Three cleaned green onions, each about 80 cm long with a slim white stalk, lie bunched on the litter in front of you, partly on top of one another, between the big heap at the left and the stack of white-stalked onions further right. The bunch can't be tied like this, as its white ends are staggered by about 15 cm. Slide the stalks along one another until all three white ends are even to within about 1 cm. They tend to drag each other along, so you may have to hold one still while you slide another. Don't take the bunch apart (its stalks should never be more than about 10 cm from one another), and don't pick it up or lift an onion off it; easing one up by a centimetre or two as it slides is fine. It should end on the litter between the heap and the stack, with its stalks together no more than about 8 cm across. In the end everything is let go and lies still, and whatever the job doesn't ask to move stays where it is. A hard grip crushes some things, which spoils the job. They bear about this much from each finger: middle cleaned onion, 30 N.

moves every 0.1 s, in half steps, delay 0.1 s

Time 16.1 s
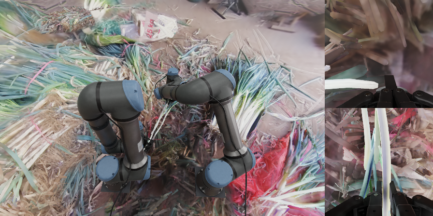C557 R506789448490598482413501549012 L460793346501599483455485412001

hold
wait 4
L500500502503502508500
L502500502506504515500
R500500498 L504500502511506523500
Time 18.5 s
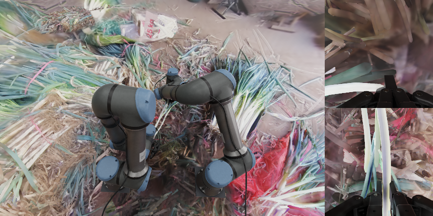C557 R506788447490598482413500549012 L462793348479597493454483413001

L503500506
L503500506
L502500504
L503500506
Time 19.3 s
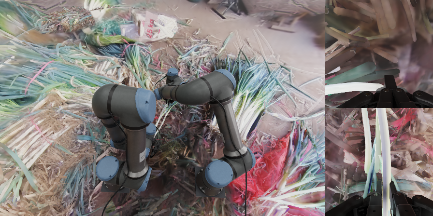C557 R506788447490598482413500549012 L462793349479597493454483413001

R500498500 L505502506
R500500500 L500500500
L500500500
L501496506
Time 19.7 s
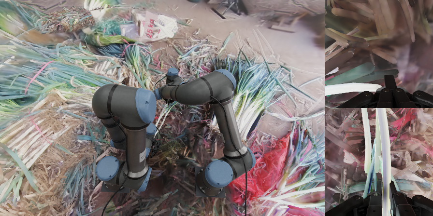C557 R506788447490598482413500549012 L462793349479597492454483413001

hold
hold
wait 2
L502500500498498496500
L502500502497498492500
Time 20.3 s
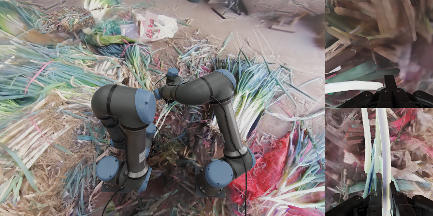C557 R506788447490598482413500549012 L462792350479598493454484413001

L504500504495498491500
L503500506497498490500
L504500504497498490500
L503500506497498490500
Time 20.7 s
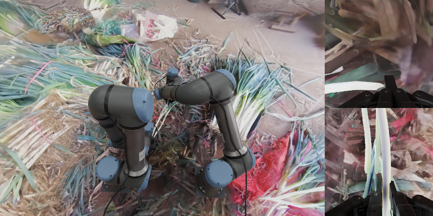C557 R506788447490598482413500549012 L463792350485598490454484413001

L502500504497500492500
L502500504
L503500506
L502500504
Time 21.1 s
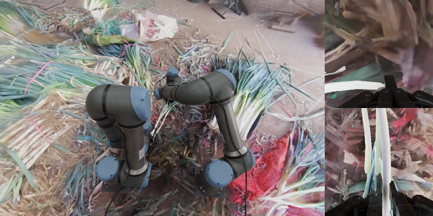C557 R506788447490598482413500549012 L463792351489599488454485413001

L503500506
L500500500
hold
L500498500
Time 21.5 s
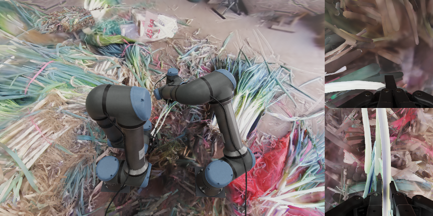C557 R506788447490598482413500549012 L463792351489599489454485413000

hold
hold
hold
hold
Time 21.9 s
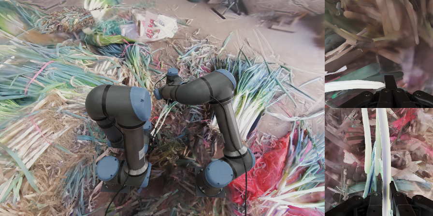C557 R506788447490598482413500549012 L463792351489599489454485413000

hold
L500498502
L500498504502500500500
L503496506504500498500
L503498506
L502498502
L502498504502500500500
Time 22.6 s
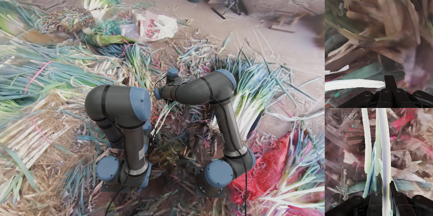C557 R506788447490598482413500549012 L464792352490599490453487412000

L502498504504500500500
L503498506
L502498504504500498500
L502498504
